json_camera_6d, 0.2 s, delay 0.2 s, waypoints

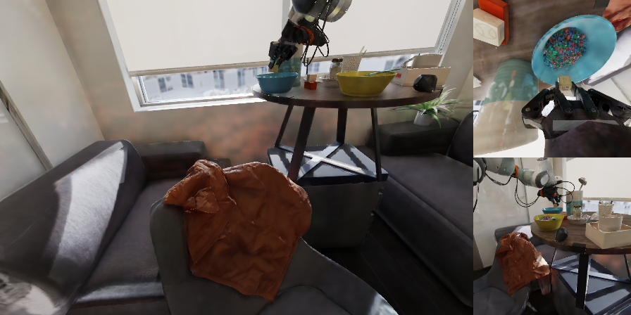R 159 -389 805, -35 54 77, -83 21 -52, 30. Camera 148, -6 -88 -47
{"arm": {"position": [0.159, -0.389, 0.805], "rotation": [0.445, 0.813, -0.375, -0.827, 0.211, -0.522], "gripper": 0.030}}

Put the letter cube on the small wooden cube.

{"arm": {"position": [0.287, -0.413, 0.770], "rotation": [0.207, 0.874, -0.439, -0.973, 0.137, -0.185], "gripper": 0.000}}
